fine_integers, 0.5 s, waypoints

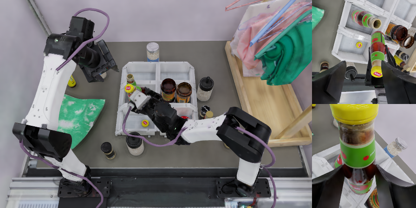R 330 84 178, 80 60 -7, 55 -67 50, 51. L 343 194 298, 46 -18 -87, 35 -87 36, 60. Camera -166 7 969, 49 2 -87, 0 -100 -2
33043,8423,17809,-18675,-12390,-20843,5123,34252,19434,29802,27230,6238,6032,5992

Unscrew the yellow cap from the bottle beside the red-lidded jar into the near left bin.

32779,8181,20357,-17874,-11011,-22041,1036,28042,13451,33839,27483,2959,5342,5956
